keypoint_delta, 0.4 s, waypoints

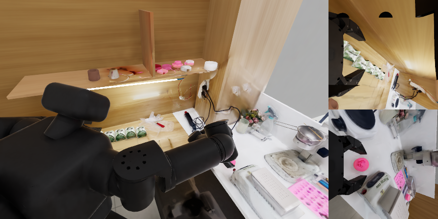R 394 768 574, 71 69 -11, -14 0 -99, 85. L -426 681 773, 53 59 61, 77 -3 -64, 108. Camera 799, 0 58 82, 100 0 0

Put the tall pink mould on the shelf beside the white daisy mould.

R504505499493501460504502540
